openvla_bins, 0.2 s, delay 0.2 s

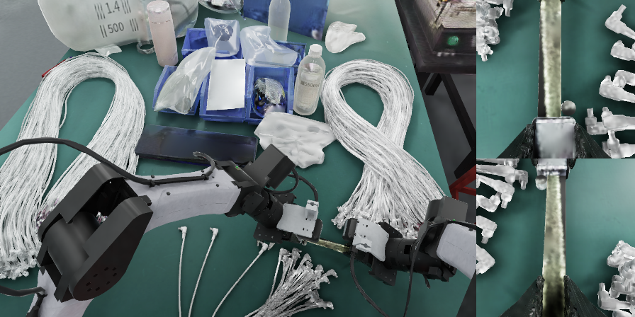R 230 189 721, -57 15 81, 34 -85 39, 16. L 122 160 744, 61 53 59, -35 84 -40, 28. Camera 716, 0 -62 -79

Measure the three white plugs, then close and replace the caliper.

128 127 127 128 128 128 0 128 128 128 128 128 128 0
